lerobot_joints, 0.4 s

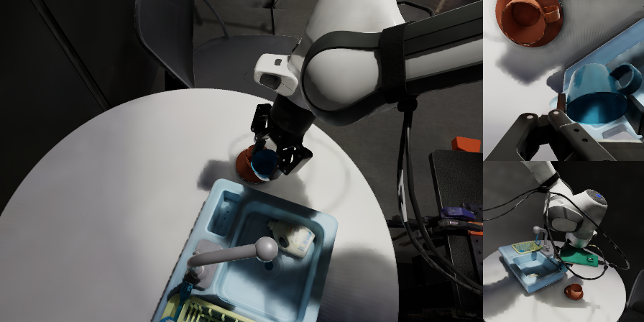R joints -13 24 -7 -113 42 139 -84, 630 -150 162, 28 33 -90, -58 80 11, 58. Camera 652 127 721, 4 -45 -89, -100 -10 0
{"j1.pos": -12.8, "j2.pos": 23.6, "j3.pos": -6.9, "j4.pos": -112.7, "j5.pos": 42.2, "j6.pos": 138.5, "j7.pos": -83.9, "grip.pos": 69}

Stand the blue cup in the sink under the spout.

{"j1.pos": -10.4, "j2.pos": 15.9, "j3.pos": -2.1, "j4.pos": -123.6, "j5.pos": 45.5, "j6.pos": 144.8, "j7.pos": -90.9, "grip.pos": 21}
